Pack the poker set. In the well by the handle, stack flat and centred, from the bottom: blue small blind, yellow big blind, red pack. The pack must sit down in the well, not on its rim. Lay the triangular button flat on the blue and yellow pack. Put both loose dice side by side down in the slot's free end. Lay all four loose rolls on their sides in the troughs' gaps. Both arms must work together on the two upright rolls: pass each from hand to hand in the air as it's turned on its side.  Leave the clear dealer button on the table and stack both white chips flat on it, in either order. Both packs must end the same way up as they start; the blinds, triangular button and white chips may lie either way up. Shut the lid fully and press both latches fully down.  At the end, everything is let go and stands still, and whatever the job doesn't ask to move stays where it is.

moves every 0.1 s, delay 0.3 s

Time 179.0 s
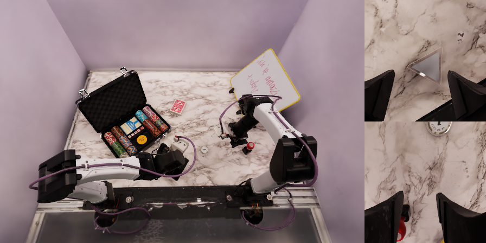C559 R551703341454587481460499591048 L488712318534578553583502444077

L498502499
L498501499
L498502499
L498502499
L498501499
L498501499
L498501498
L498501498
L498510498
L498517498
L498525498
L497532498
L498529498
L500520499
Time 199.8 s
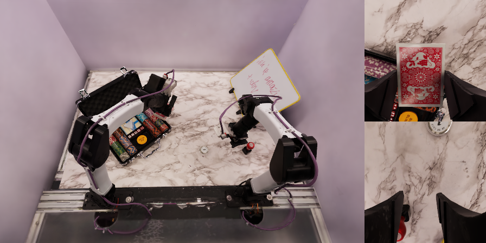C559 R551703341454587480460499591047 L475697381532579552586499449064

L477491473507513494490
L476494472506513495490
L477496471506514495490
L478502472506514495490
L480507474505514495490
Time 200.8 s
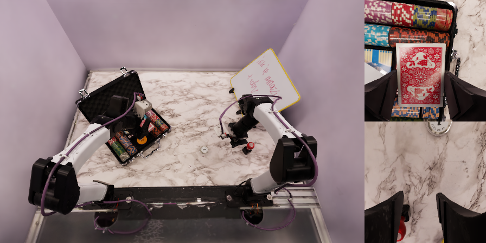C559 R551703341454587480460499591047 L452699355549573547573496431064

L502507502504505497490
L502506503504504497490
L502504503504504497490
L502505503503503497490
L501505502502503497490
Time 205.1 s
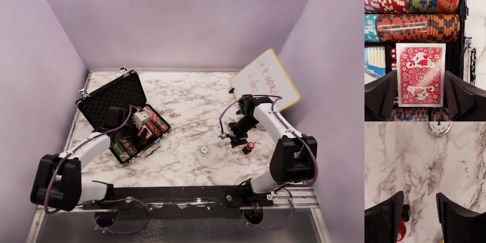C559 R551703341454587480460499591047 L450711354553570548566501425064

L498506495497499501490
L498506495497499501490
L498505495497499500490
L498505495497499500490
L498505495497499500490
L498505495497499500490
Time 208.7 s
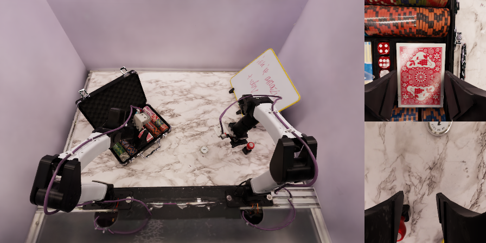C559 R551703341454587480460499591047 L451712350555572543566494425064

L502498501
L502499499
L502500498
L502500498
L502500498
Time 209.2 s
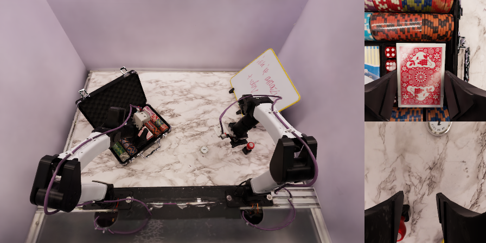C559 R551703341454587480460499591047 L451711353555570546566497425064

L502500498
L502500498
L502500498
L501500498
L501501498
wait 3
L500505499500500499490
L500509499500500498490
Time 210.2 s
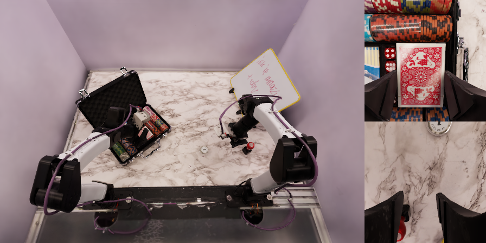C559 R551703341454587480460499591047 L451711353556569546566497425064

L500509499
L499510497
L498511496
L497511496
L497511495497499500490
L494512494497499501490
L492511494497498501490
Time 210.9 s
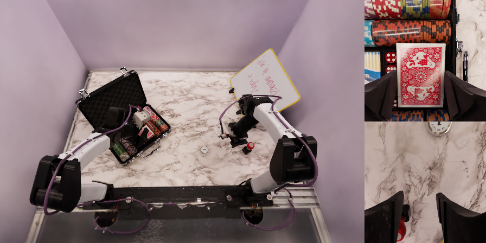C559 R551703341454587480460499591047 L452710354558567547565498424064

L491509495
L491506496
L493504497
L495503498
L496503498
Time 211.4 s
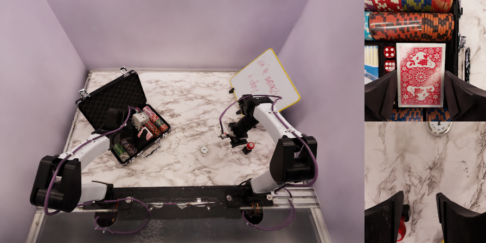C559 R551703341454587480460499591047 L450712352557568547566496425064

L496503498
L498505499500500505490
L500506499500500508490
L500506499500500507490
L498506500500499507490
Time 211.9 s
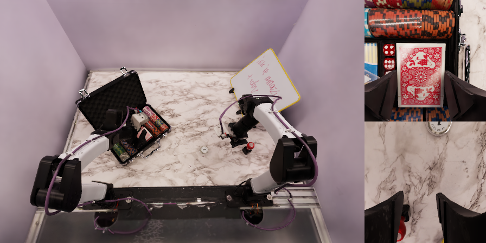C559 R551703341454587480460499591047 L450713352558567546566495425064

L497504500500499505490
L497504500499500504490
L497504500499500504490
L498503500499500504490
L498503500499500504490
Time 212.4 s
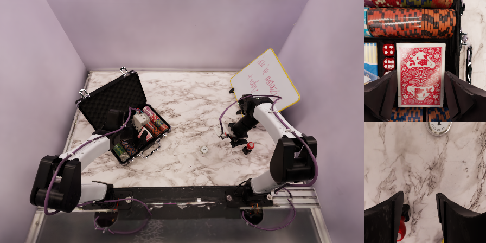C559 R551703341454587480460499591047 L450713352555569547566497425064

L498503500499500503490
L498502500
L498502500
L499502500
L499502500
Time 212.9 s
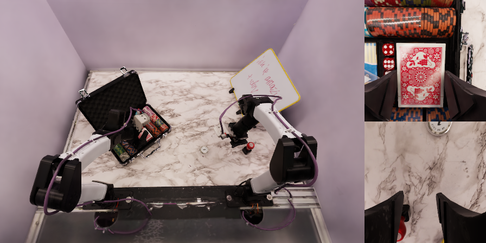C559 R551703341454587480460499591047 L450714352554570546566499425064

L498502500
L499502500
L499502500
hold
hold
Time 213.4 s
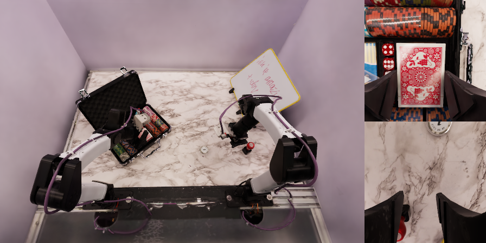C559 R551703341454587480460499591047 L450714352554571546566498425064

L499502500500500501514
L499501500500500501507
L499501500500499500505
L500501498
L501500497
L501501497
L501501497
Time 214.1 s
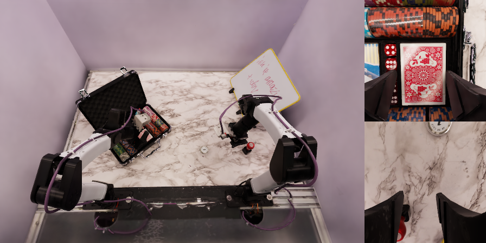C559 R551703341454587480460499591047 L450714352553571546565501424071

L501479497
L500457497
L504437496503499495500
L510422498509500491500
L515422494513501486492
L519426490513502482492
L516428499514503480491
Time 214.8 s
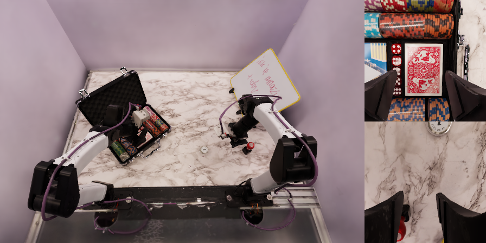C559 R551703341454587480460499591047 L449704353553570549567501426071

L512426509515504479500
L499428526513504483500
L486429540510503487500
L482439543508504491500
L482453537506506494500
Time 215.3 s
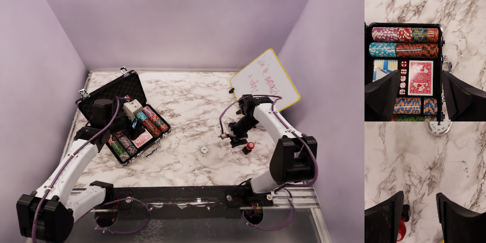C559 R551703341454587480460499591047 L452681353562552559568502427060

L484466527504508496500
L490475515503508498500
L489473517504507498500
L488472519504507498500
L483468526505506498500
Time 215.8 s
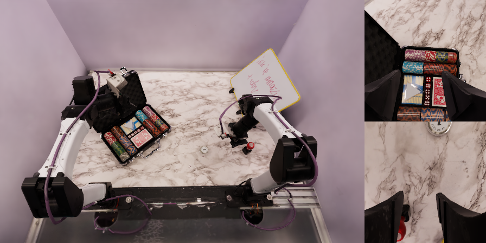C559 R551703341454587480460499591047 L443664370564543564571500430060

L486473520504506498500
L487474518504506498500
L487473518504506498500
L482468525504506498500
L486474519504505498500
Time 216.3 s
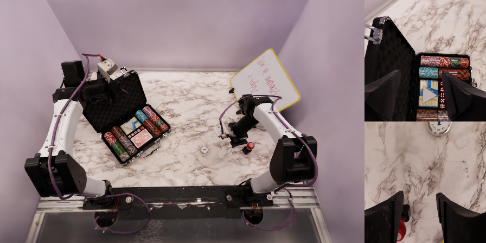C559 R551703341454587480460499591047 L435657380565541564570500429060

L486476518503506498500
L487478516502506497500
L485474520504506497500
L485478517503505497500
L493493506502505498500
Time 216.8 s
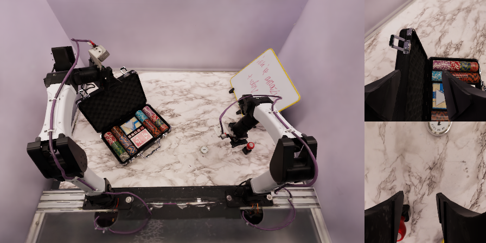C559 R551703341454587480460499591047 L428650391566540564570501428060

L499501500502505498500
L502507496502505498500
L502508496503505498500
L501503498505504499500
L501498500507504499500
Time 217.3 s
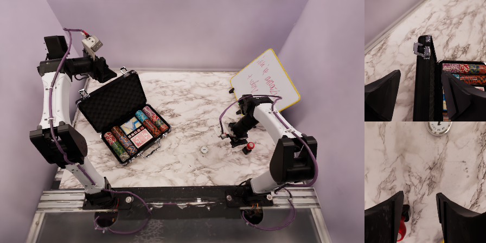C559 R551703341454587480460499591047 L423649398566540564569500428060

L500494500508504499500
L500493500508504500500
L500492499508504499500
L501490498508504499500
L501488498507504499500
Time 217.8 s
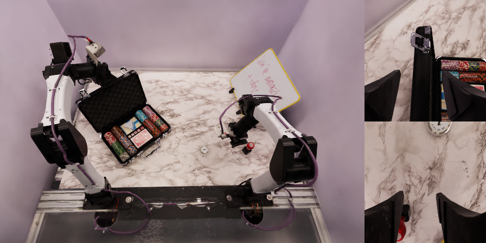C559 R551703341454587480460499591047 L423655398567541562569497428060

L501485497507504500500
L501482497508504500500
L501483497508504499500
L501483497507504499500
L501484497507503499500
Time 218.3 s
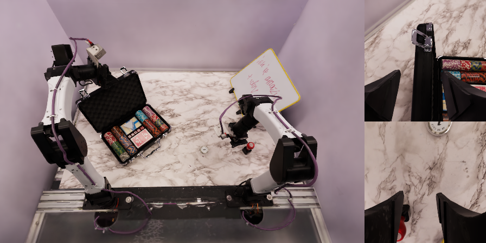C559 R551703341454587480460499591047 L423658398567541562569497428060

L502486497505503500500
L503488497504502500500
L502492498
L501496500
hold
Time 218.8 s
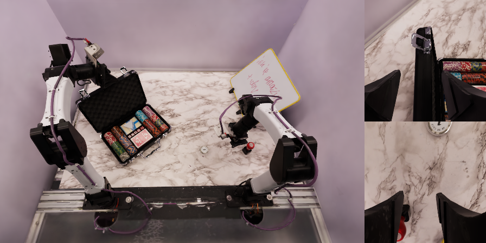C559 R551703341454587480460499591047 L423655398569537562567500426060

hold
hold
hold
hold
L499503500
L499504500
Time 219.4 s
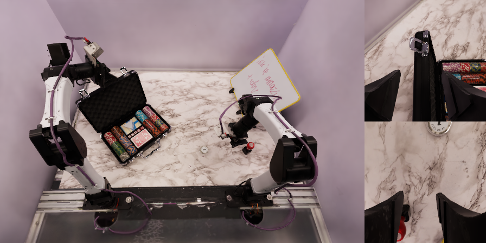C559 R551703341454587480460499591047 L423653397570536562566501425060

L499503500
L499516501
L498530501499499501500
L503539496500499504500
L508541490501498507500
L517523481506498513500
L525505475510499518500
L524495480510500516500
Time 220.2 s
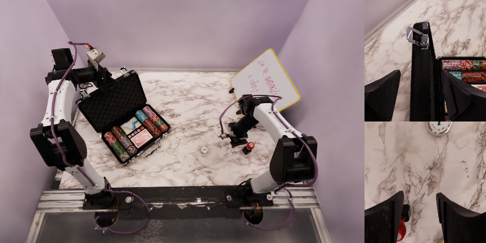C559 R551703341454587480460499591047 L423659397570537561566499425060

L526498478508500517500
L525507477506498517500
L524518475504497518500
L527522470503497518500
L526526470502496518500
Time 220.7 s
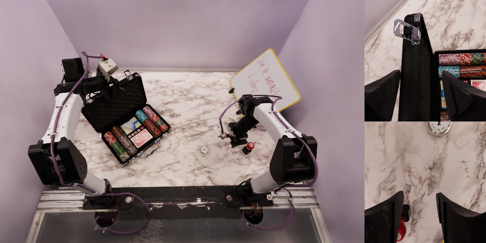C559 R551703341454587480460499591047 L430662388563543565566515426060

L522528474502494518500
L520532475502493518500
L517534477503491519500
L514532480505490518500
L513532482506489518500
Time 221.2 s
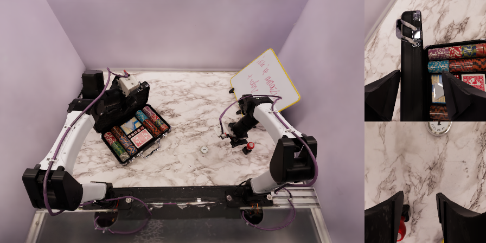C559 R551703341454587480460499591047 L444665375553551568560534428060

L511531485508488517500
L509530487508487516500
L507529490510486516500
L506529492512485515500
L504526494512485513500
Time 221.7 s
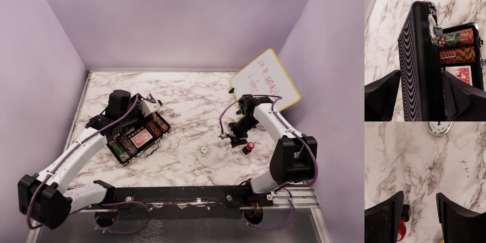C559 R551703341454587480460499591047 L454677364542559569552546428060

L504529495513485513500
L504531497514485513500
L500524501512486509500
L499521502513488507500
L499517503515489505500
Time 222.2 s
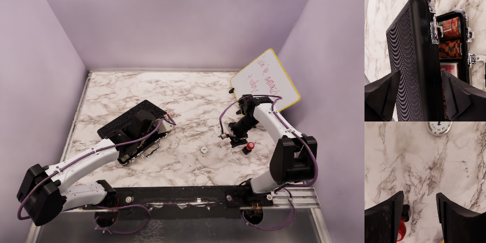C559 R551703341454587480460499591047 L462691355525561575543562435060

L499518502516490505500
L499519502516490505500
L500512501515491503500
L501507500514492502500
L504499496511492500500
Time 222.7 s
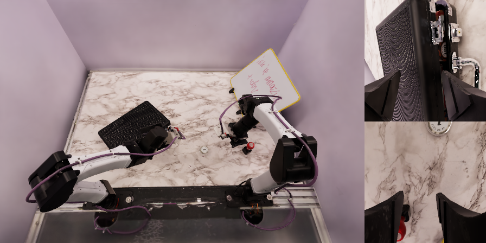C559 R551703341454587480460499591047 L464702352516559579538571440060

L506494493509493499500
L507485487506493499500
L510476483505494499500
L505479488504494500500
L497486492503494500500
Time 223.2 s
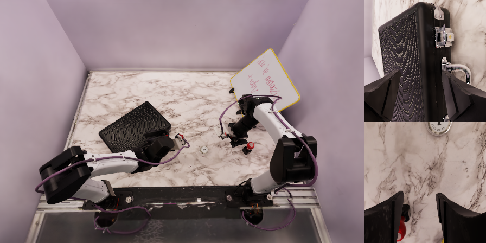C559 R551703341454587480460499591047 L468705350512551585536578449060

L488496497502493502500
L488500498502494503500
L490499499502494502500
L492498500503495501500
L493498500502495501500
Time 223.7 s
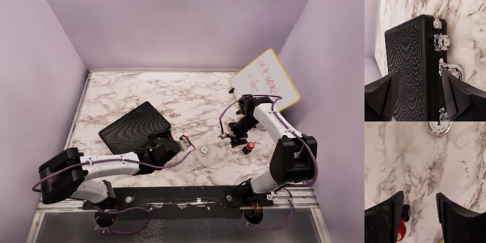C559 R551703341454587480460499591047 L472700346513549586538578450060

L496498500502497501500
L498499500
hold
hold
L502501499
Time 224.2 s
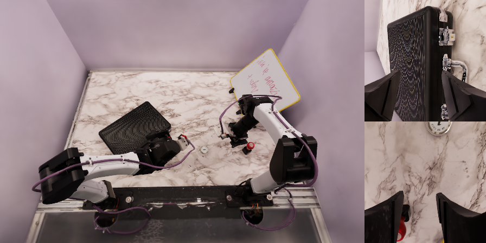C559 R551703341454587480460499591047 L470700346508547588539579454060

L502501499
hold
hold
hold
L503482494499500499500
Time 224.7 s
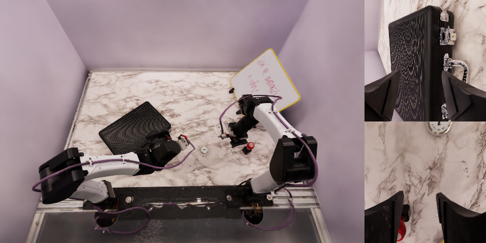C559 R551703341454587480460499591047 L470699346507547588539580454060

L506464488499499498500
L490449493497496495500
L468443501497493492500
L445449508494490493500
L437457511492490495500
L443460510490493495500
L448463509489495495500
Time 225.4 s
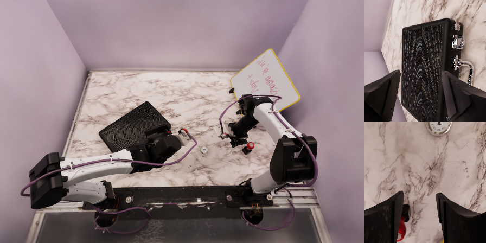C559 R551703341454587480460499591047 L469683345509545589547576456060

L450463508489497495500
L452462507489498494500
L454462507489499494500
L456461506489500493500
L458462507489501493500
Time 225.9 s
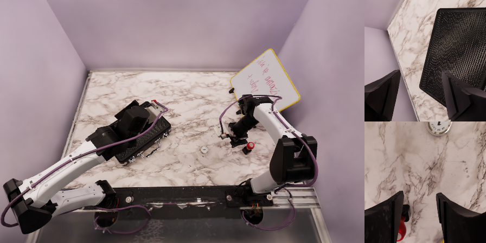C559 R551703341454587480460499591047 L446662352500549587564567463060

L461465508488502493500
L479484504488505495500
L495500499490508497500
L508513495491509499500
L509512496493508500500
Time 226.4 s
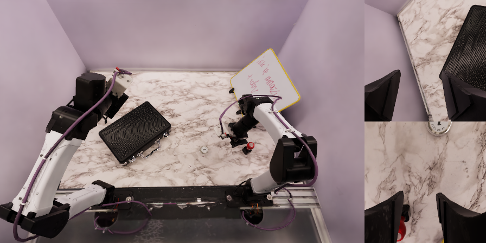C559 R551703341454587480460499591047 L425641357494553585576557470060

L507508499496506500500
L505506500497505500500
L504503501499504500500
L503502501
L501501501
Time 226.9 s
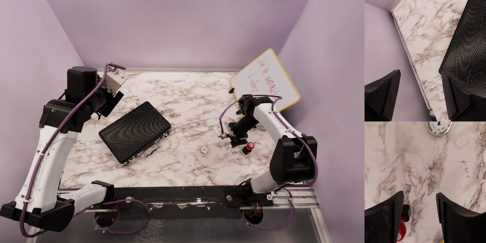C559 R551703341454587480460499591047 L424641356498559581576554463060

hold
hold
hold
hold
hold
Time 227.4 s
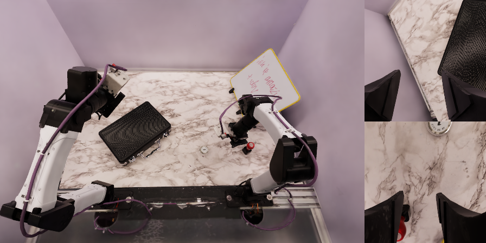C559 R551703341454587480460499591047 L425642356502560580574553459060

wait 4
R485498503501507504500
R470496505502514507500
R457494507503520511495
R448491508504523513495
R447490511504526515493
R446490514503528516500
R446490516503529517495
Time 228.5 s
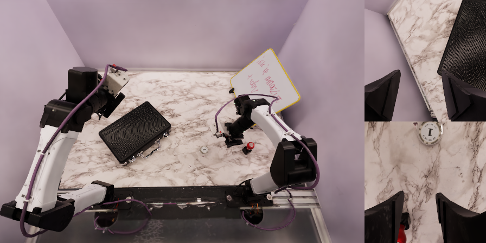C559 R545703341449585486469497595045 L425642356501560580574553459060

R445489518503529517500
R445487520504529518495
R445485522505529518500
R447485524506530517494
R448483526507531517500
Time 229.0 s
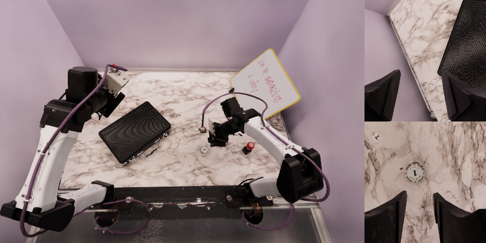C559 R527701342437578503497493600038 L425642357502560580574553459060

R448481528507532517495
R448479529508532518500
R448478530508533518495
R449482529507533518500
R451484529507533518495
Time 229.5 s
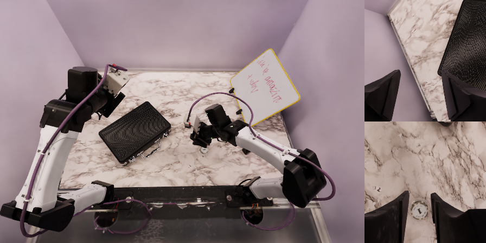C559 R508700344431569523525493596031 L425642357502560580574553459060

R451481529507533519500
R465479527508526516500
R466475528509526518500
R466470529510526518500
R466469526510523518500
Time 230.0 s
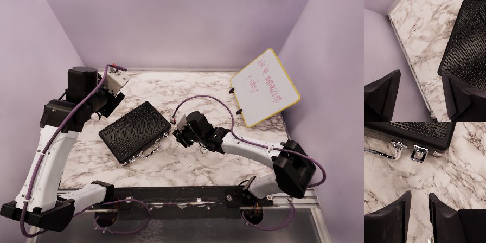C559 R493700346434562543551495586025 L425642357502560580574553459060

R471478522509517515500
R481484520508512513500
R486487520508509511500
R487489516507507510500
R489491513507506509500
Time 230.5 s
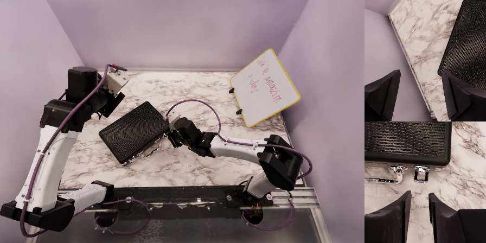C559 R483701349441555559569497572025 L425642357502560580574553459060

R490494511506505508500
R491496510506504507500
R492499508505504506500
R493498508505504506500
R493495507505504506500
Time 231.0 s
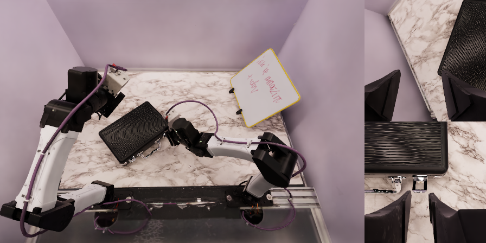C559 R481702352441551562572499569025 L425642357502560580574553459060

R494492507505504506500
R494490507505504506500
R495490507505503506500
R495491506505503506500
R496492506505503505500
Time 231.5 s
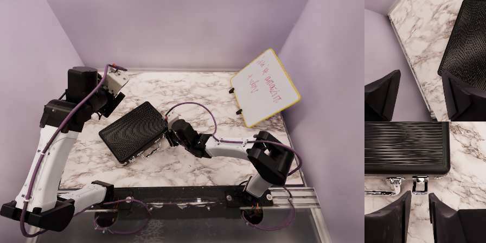C559 R481705353441551563572499569025 L425642357502560580574553459060

R496493505504502504500
R496493504503501503500
R498495502
R499498501
hold
